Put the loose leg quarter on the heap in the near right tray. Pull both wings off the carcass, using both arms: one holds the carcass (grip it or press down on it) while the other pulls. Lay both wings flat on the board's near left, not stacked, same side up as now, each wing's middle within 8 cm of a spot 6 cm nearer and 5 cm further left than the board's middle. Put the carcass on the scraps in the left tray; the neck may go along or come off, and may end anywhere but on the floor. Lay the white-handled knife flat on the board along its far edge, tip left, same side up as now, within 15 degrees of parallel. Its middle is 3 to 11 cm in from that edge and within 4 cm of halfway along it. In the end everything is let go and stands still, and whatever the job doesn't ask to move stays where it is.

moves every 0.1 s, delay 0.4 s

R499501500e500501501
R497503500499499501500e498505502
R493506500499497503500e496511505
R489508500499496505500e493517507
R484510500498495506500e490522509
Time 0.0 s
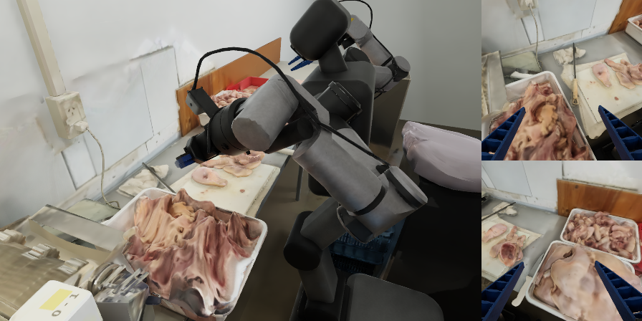C531 R557582592418557503504500600101e654580556 L474588404446560558571497570101e562583355

R479512498497493507500e486525512
R473514495497491508500e482528514
R467515491498490509500e477531515
R462514487498488509500e472532516
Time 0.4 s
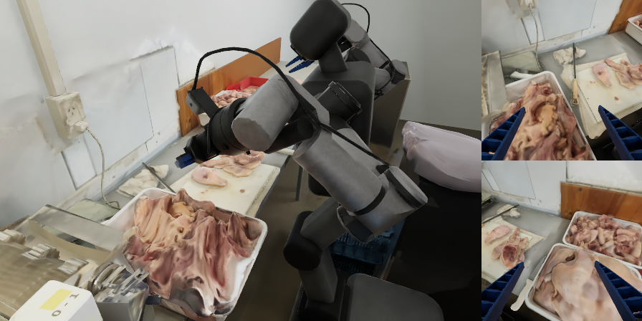C531 R554585592416554499499501600101e652585558 L474588404446560558571497570101e562583355

R457512481499486509500e467531518
R452510475500484509500e462530519
R448508469501483510500e458528518
R446505463502482510500e454524517
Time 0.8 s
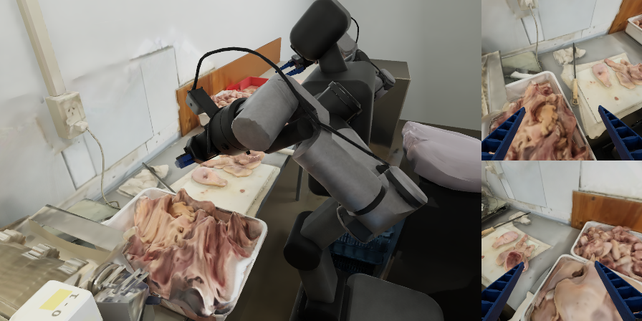C531 R543591590412545486486504599101e644596563 L474588404446560558571497570101e562583355

R447502456503480509500e451520517
R448498450504479509500e448515516
R450496445506479509500e447511514
R455494442508480509500e447506512
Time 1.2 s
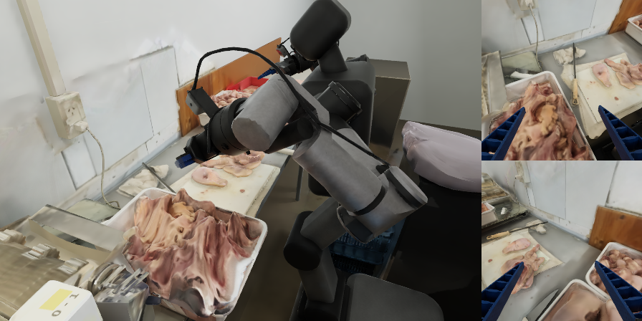C531 R524596579412534466464500593101e629607570 L474588404446560558571497570101e562583355

R460493440509480508500e448501510
R465493440510480508500e449497508
R471494442511481508500e452494506
R477495446511483507500e456491504
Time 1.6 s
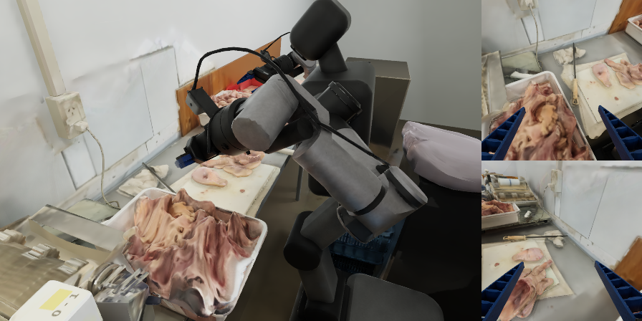C531 R502596556423527442438485577101e606612576 L474588404446560558571497570101e562583355

R482496450511485506500e461489502
R486497456511487506500e466489501
R490498463509489505500e471489500
R493499471507491504500e477490500
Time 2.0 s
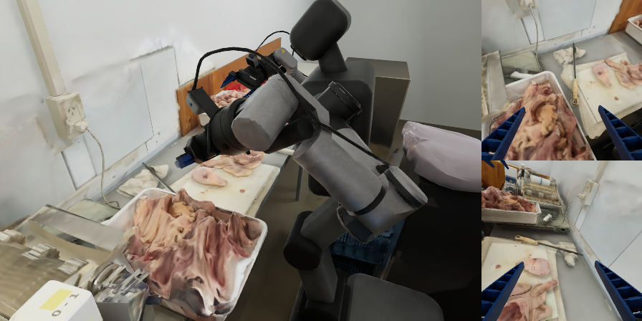C531 R490594533437530428423468555101e588611579 L474588404446560558571497570101e562583355

R495500479506493503500e483492500
R497500488504496502500e490495500
R498500495e495498500
hold
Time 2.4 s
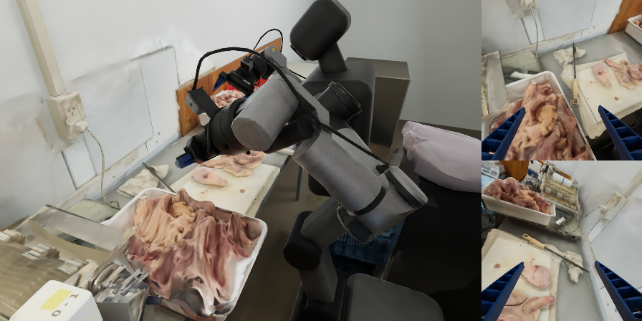C531 R486594519446535424418457539101e577607579 L474588404446560558571497570101e562583355

hold
hold
hold
R499501497e498500499
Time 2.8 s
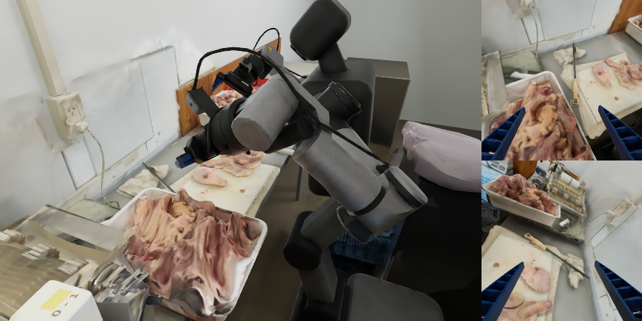C531 R485594515449537423417454533101e573605579 L474588404446560558571497570101e562583355

R497505491502497500500e493499498
R496510481505494500500e485497496
R494516472508491500500e478496493
R494522463510488501500e472494490
R494527457513486501500e467491488
R497532453517484501500e463487485
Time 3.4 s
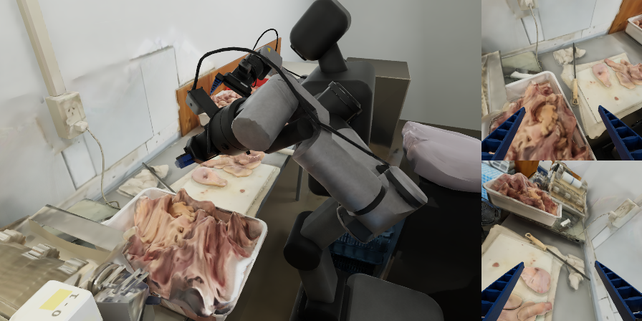C531 R484595512450539422417453530101e571605578 L474588404446560558571497570101e562583355

R499537452520482503500e461483482
R502542454523481504500e461480479
R504546461526481504500e461476476
R504548469529480505500e462472473
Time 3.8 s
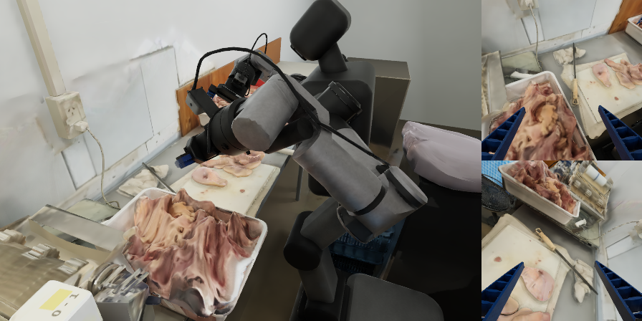C531 R482605498463551422414449507101e560602574 L474588404446560558571497570101e562583355

R502548480531479507500e465470471
R500546492533480508500e469469470
R496542505533482508500e474469470
R492536515533483509500e478470471
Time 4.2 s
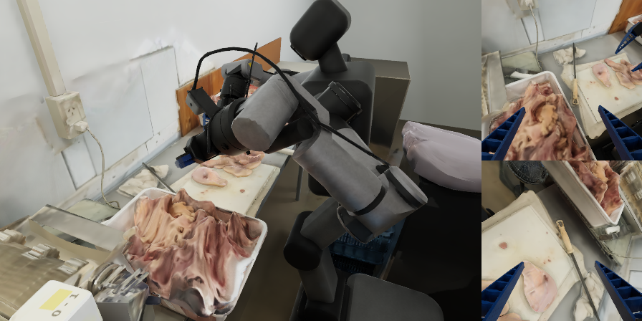C531 R482623481478574436421448467101e545594565 L474588404446560558571497570101e562583355

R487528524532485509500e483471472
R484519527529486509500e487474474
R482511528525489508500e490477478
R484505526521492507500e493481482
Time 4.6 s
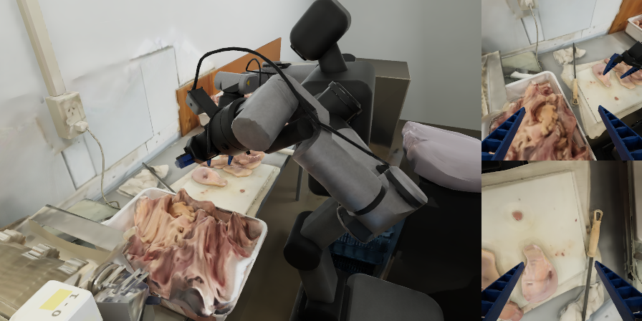C531 R482642479482594470441465427101e533582554 L474588404446560558571497570101e562583355

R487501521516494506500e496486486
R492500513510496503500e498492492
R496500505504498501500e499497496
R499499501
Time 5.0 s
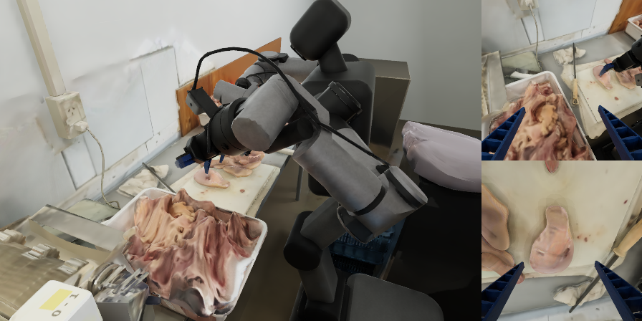C531 R475649490472596503459490409101e528573544 L474588404446560558571497570101e562583355

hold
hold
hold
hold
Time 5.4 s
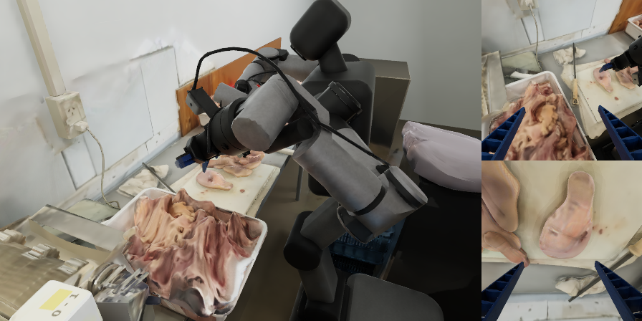C531 R472649494468594512463500407101e527569541 L474588404446560558571497570101e562583355

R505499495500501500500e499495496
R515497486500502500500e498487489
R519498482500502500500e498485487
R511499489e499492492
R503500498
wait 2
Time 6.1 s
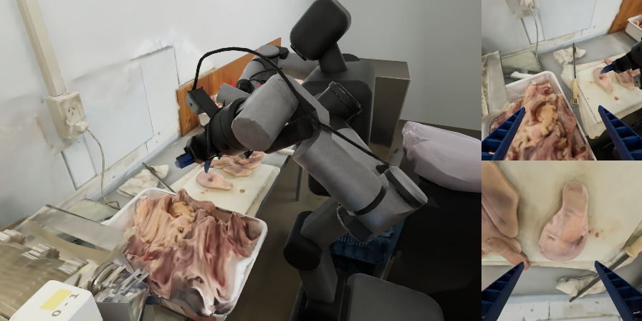C531 R477649490468594513461499408101e527567539 L474588404446560558571497570101e562583355

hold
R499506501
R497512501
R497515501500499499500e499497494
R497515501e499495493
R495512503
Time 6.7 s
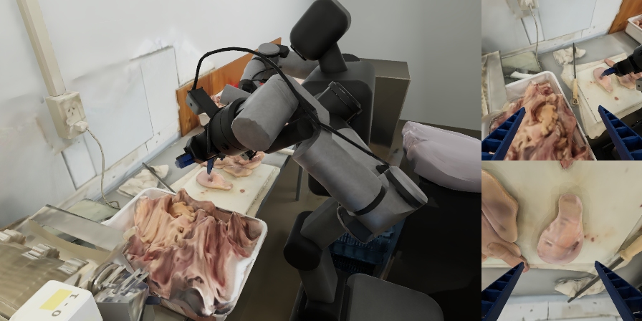C531 R477649489468594513461500408101e526565537 L474588404446560558571497570101e562583355

R496514502
R498510501
R498509501
R496510500e499501494
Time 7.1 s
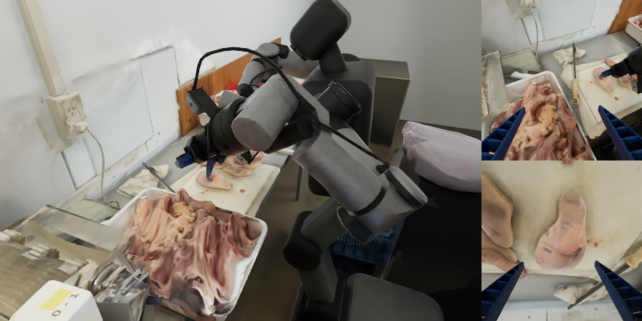C531 R476654490469594513461500408101e526565536 L474588404446560558571497570101e562583355

R497512501e499502494
R497510502
R497510501
R497511500
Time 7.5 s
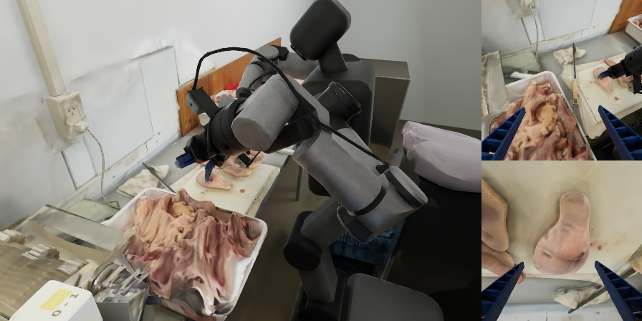C531 R475659490469594512462500408101e526567535 L474588404446560558571497570101e562583355

R497510500
R497510501
R498507501
R500503500
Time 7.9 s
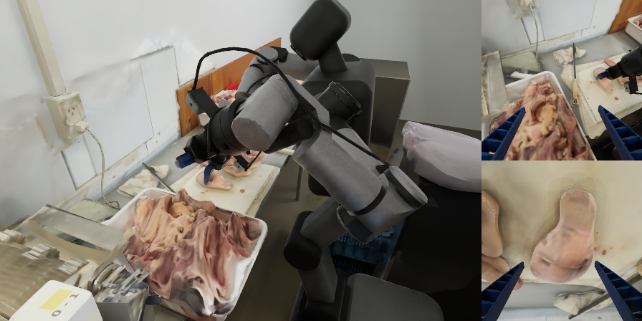C531 R474662491469594513461500408101e526568534 L474588404446560558571497570101e562583355

R500501499501499500460
R500501499501499500460
R500501500500500500460
R500500500500500500460
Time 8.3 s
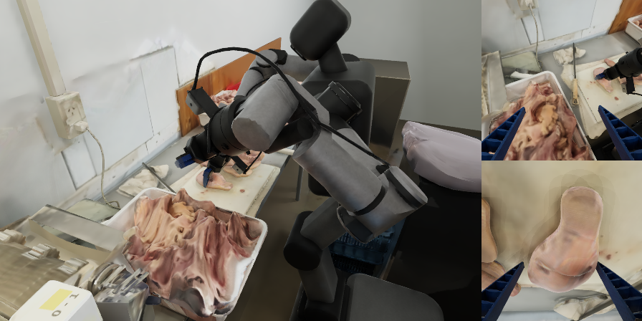C531 R473665492469594513461500408101e525570533 L474588404446560558571497570101e562583355

R500500500500500500460
R500500500500500500460
R500500500500500500460
R502495499
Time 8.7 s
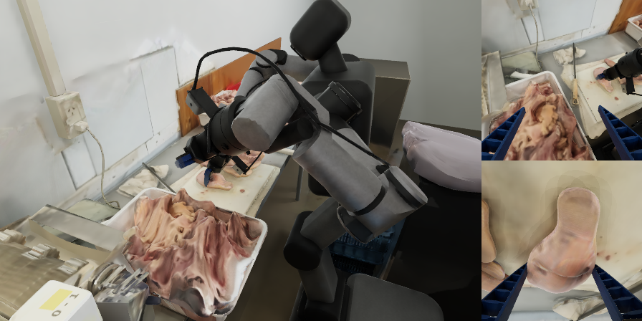C531 R473665491469594513462500407084e525571533 L474588404446560558571497570101e562583355

R503490499
R505481498
R506474497
R512468515
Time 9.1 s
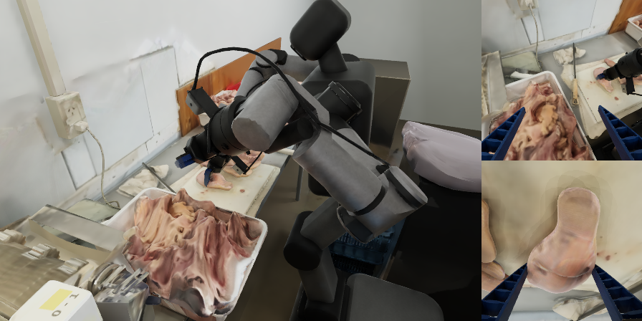C531 R473665491469594513462500407083e525570533 L474588404446560558571497570101e562583355

R517464534
R518463547
R519463544
R519463544
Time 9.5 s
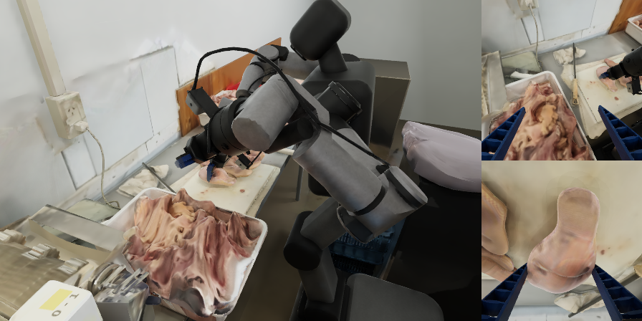C531 R476658491469594513462501407083e527565536 L474588404446560558571497570101e562583355

R519462544
R519462544
R519462544
R518462544
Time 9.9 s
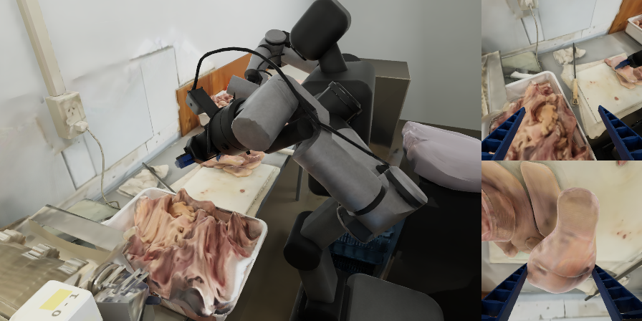C531 R484645509470594513462501407083e535555553 L474588404446560558571497570101e562583355

R518463544
R519463544
R519462544
R519462544
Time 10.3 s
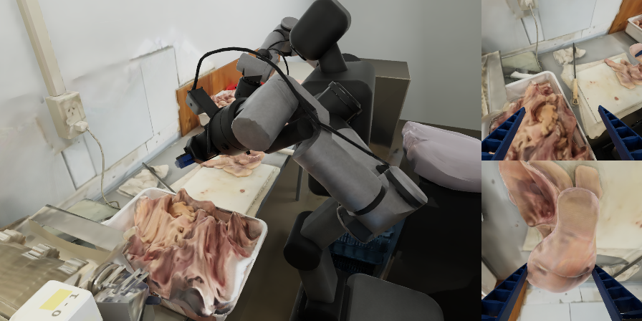C531 R494629529470594513463501407083e553546570 L474588404446560558571497570101e562583355

R518462544
R515469537
R510474529
R505486514
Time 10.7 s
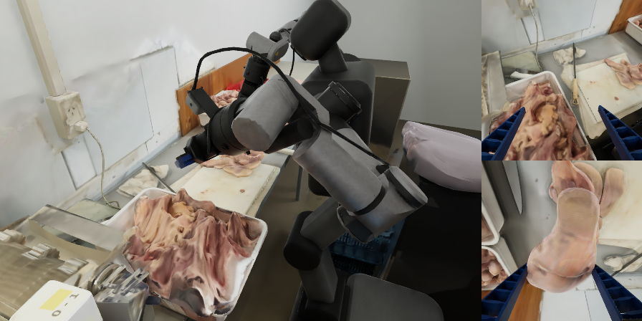C531 R501617545470594513463501407083e570542580 L474588404446560558571497570101e562583355

R500493505
R499497499
R499497499
R499498500
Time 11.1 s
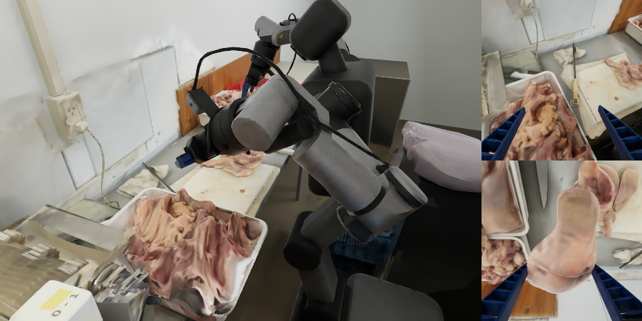C531 R507606558470594513462501407083e584542584 L474588404446560558571497570101e562583355

R499498500
R499498500
hold
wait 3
R501501508500502501490e505502501
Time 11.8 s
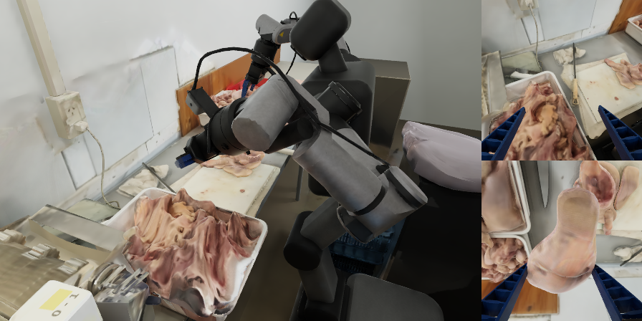C531 R507605559469594513462501407083e586542584 L474588404446560558571497570101e562583355

R506503531499507501490e518507505
R516508561498514501490e535513507
R531513587498521501490e550516506
R549517599498525500490e558517501
R565520599499526499490e560516495
R574520587501524498490e555513489
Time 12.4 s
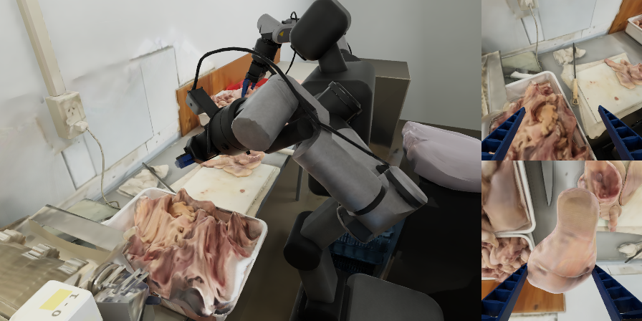C531 R509606570468594515454498411083e594544585 L474588404446560558571497570101e562583355

R570517566501519497490e545509487
R548511539500512498490e528505490
R521505516500506499490e511501495
R505502503
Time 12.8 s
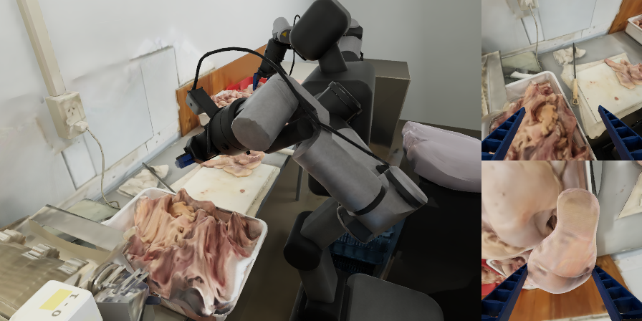C531 R528611604473594523431498428083e612549585 L474588404446560558571497570101e562583355

hold
hold
hold
R499502500
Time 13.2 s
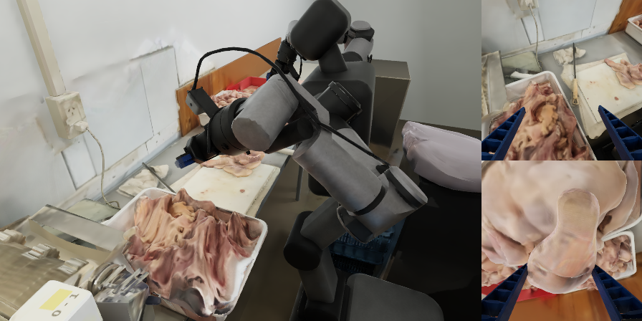C531 R544615619479594527421500439083e622552582 L474588404446560558571497570101e562583355

R499504500
R500505499
R501506499
R500505500
R501505500
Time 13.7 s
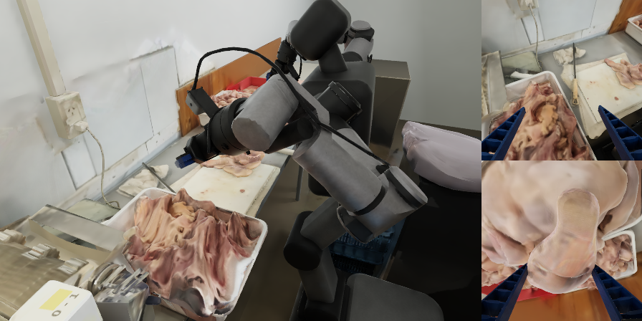C531 R544615619479594527420500439083e622551582 L474588404446560558571497570101e562583355

R501505500
R501505499
R501505499
R501505500
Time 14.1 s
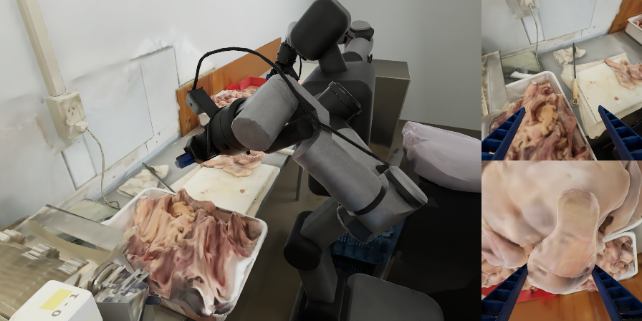C531 R544617619479594527421500439083e622551582 L474588404446560558571497570101e562583355

R501505500
R501504500
R501505500
R501505500
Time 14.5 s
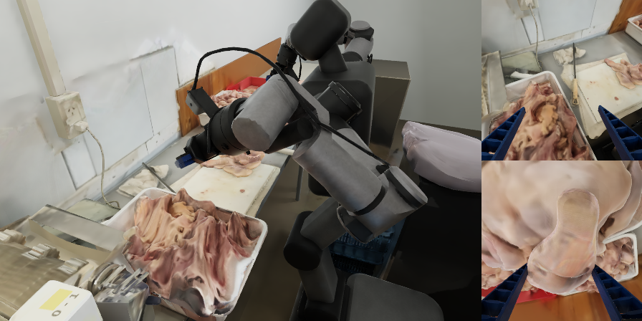C531 R544618618479594527421500439083e622552582 L474588404446560558571497570101e562583355

R501505499
R501505500
R501506500
R501505500
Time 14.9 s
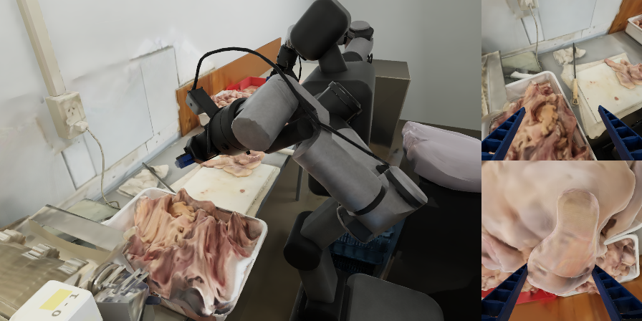C531 R544620619479594527421500439083e622552582 L474588404446560558571497570101e562583355

R501504499e500495498
R501505499e500495498
R502507499
R502507499
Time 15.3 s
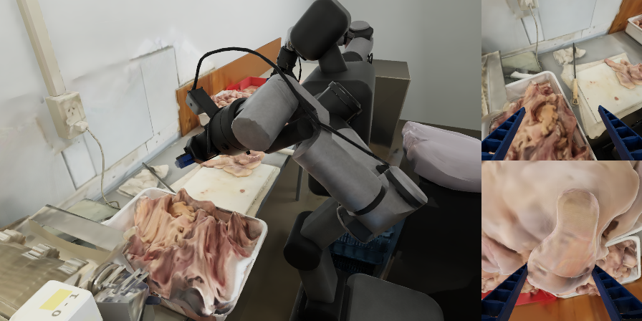C531 R544621619479594527421500439083e622551582 L474588404446560558571497570101e562583355

R500500500500500500490
R500500500
hold
hold
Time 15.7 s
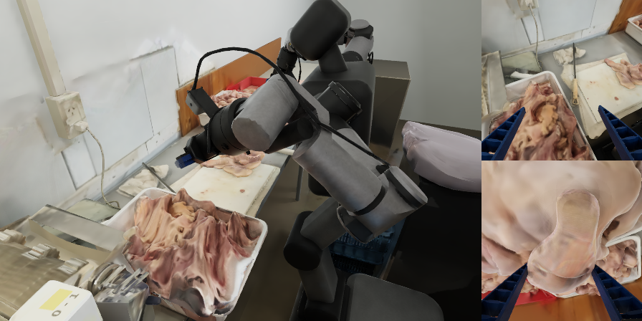C531 R544622619478594528421499439082e622550581 L474588404446560558571497570101e562583355

R500501500500500500519
R500501500500500500519
R501501500500500500516
hold
hold
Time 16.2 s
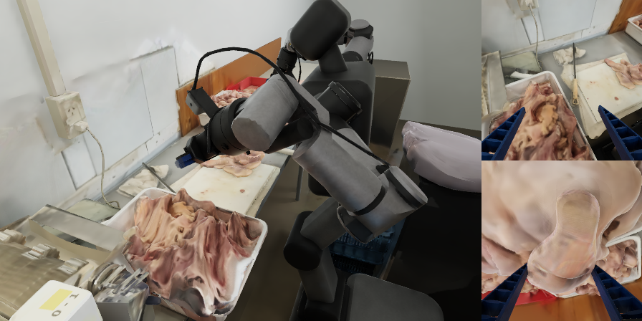C531 R544622619478594528421499439084e622550581 L474588404446560558571497570101e562583355

hold
hold
R502490497504500502500
R504479494507500504500
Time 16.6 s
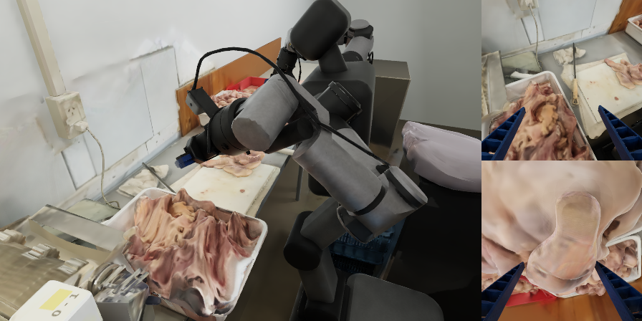C531 R544622619478594528421499439100e623550581 L474588404446560558571497570101e562583355

R499468482508495504500
R493463472509491503500
R484461462508488503500
R479463457507486502500
R478468458506485501500
R480471462506485500500
